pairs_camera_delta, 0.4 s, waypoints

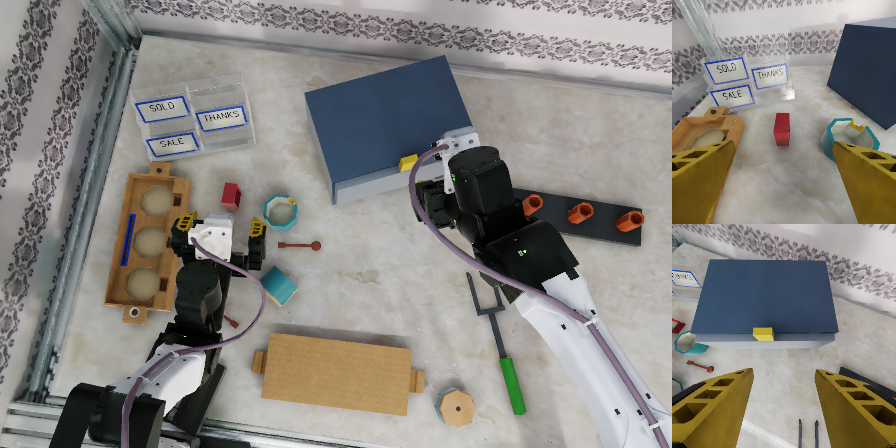R 159 -62 787, -15 -42 89, 97 -25 4, 59. L -189 -5 896, 4 -81 58, 99 9 5, 93. Camera 946, 0 -24 -97

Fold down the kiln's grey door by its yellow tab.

R: position x=-31 y=-19 z=+5 rotation rx=-2.5 ry=-0.6 rz=-1.5 grip=-1
